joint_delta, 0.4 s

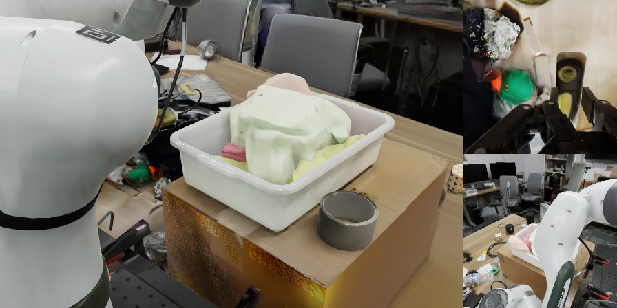R joints 26 63 21 -92 -31 162 -19, 453 530 136, 2 23 -97, -99 11 0, 26. Camera -128 -355 727, 65 58 -49, 66 -75 0

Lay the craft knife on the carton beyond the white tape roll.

R362252585267542473502474
